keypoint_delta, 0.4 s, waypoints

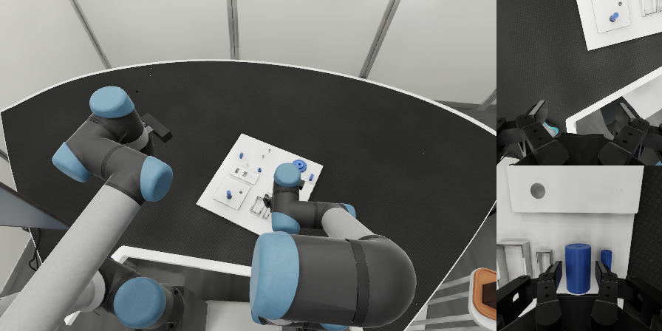R 102 1011 404, 0 100 -1, 90 -1 -44, 42. L -286 724 417, 0 100 0, 74 0 -68, 85. Camera 1051, -1 86 52, 100 2 0

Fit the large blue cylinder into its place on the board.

R500498499538499482462499519 L500500500
